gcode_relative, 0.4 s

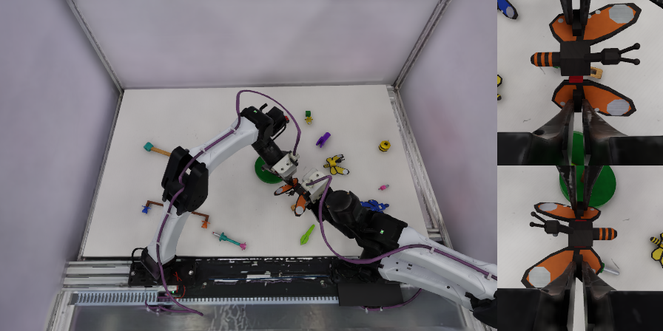R 183 -132 157, 72 49 -48, 64 -75 19, 8. L 249 -83 136, -55 -60 -58, -63 76 -19, 8. Camera -150 17 968, 48 2 -88, -1 -100 -3

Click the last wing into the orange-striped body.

T1 G91 G1 X0.3 Y0.0 Z-0.1 A0.0 B0.0 C0.0 S0.0
T2 G91 G1 X0.0 Y0.0 Z0.0 A0.0 B0.0 C0.0 S0.0
